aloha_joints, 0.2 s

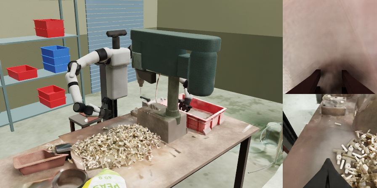R joints -25 78 -54 -80 44 -51 -83, 285 -291 110, -19 86 -46, 98 22 0, 0. L joints -39 34 -38 -55 -17 -25 -75, 494 227 26, -14 -35 -92, -93 37 0, 25. Camera 1577 -1185 832, -69 63 -34, 67 74 0
[-0.687, 0.599, -0.671, -0.967, -0.300, -0.432, -1.315, 0.28, -0.439, 1.359, -0.948, -1.391, 0.761, -0.898, -1.450, 0.00]

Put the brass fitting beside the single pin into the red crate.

[-0.687, 0.599, -0.671, -0.967, -0.300, -0.432, -1.315, 0.30, -0.439, 1.359, -0.948, -1.391, 0.761, -0.898, -1.450, 0.00]
